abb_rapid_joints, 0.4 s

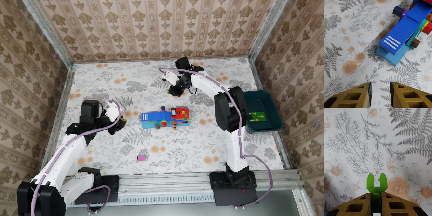R joints 21 124 99 -40 -17 -32, 449 -59 84, 25 42 -87, 86 -51 0, 9. L joints -13 58 36 -26 27 28, 261 179 150, 50 -56 -67, -74 -67 0, 21. Camera -138 -9 939, 49 1 -87, -3 -100 -2
T_ROB_R: MoveAbsJ [21.2,123.8,98.6,-40.2,-16.8,-32.1], vmax, fine, tool0;
T_ROB_R: g_MoveTo 9.3;
T_ROB_L: MoveAbsJ [-13.0,58.1,36.4,-26.2,27.5,27.6], vmax, fine, tool0;
T_ROB_L: g_MoveTo 20.7;

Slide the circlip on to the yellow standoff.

T_ROB_R: MoveAbsJ [15.9,112.9,91.5,-52.7,-25.7,-50.4], vmax, fine, tool0;
T_ROB_R: g_MoveTo 0.0;
T_ROB_L: g_MoveTo 19.9;
